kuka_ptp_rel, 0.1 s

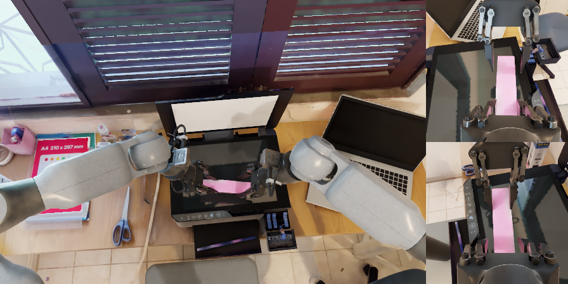R joints 60 22 -90 112 55 -42 -55, 414 -151 252, 7 47 -88, 99 -17 -1, 55. L joints 128 63 -90 -97 -75 25 37, 424 -84 243, -8 -59 -80, -99 12 0, 36. Camera 136 -53 1203, 41 -3 -91, -7 -100 0

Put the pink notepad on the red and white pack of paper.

R: PTP_REL {A1 3.62, A2 -0.66, A3 -2.28, A4 -0.64, A5 -0.59, A6 0.37, A7 -2.48}
R: GRIP(55.8)
L: PTP_REL {A1 -1.04, A2 -2.21, A3 0.80, A4 -1.39, A5 -0.12, A6 0.34, A7 -0.06}
L: GRIP(24.4)
